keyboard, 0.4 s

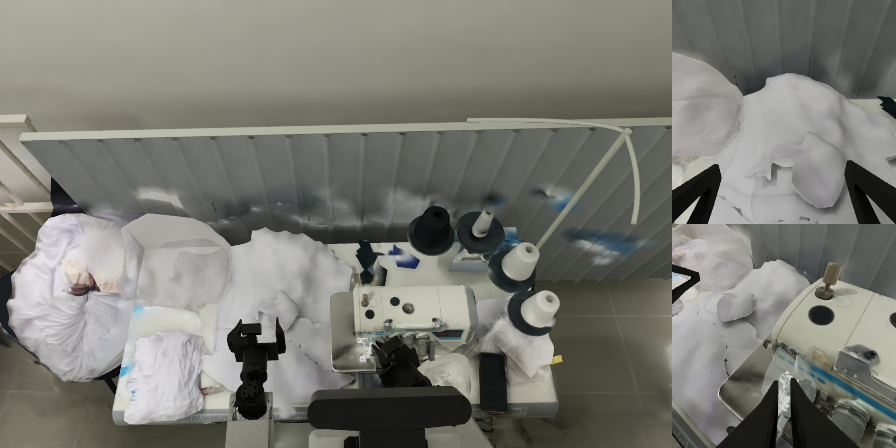R 81 1136 309, -53 45 72, 81 0 59, 9. L -212 1170 380, -5 34 94, 100 2 4, 89. Camera 1250, -1 87 49, 100 1 0

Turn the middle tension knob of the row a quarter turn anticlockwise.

R> d19 f2 s24 i12 e3 l5 z7 L> x1
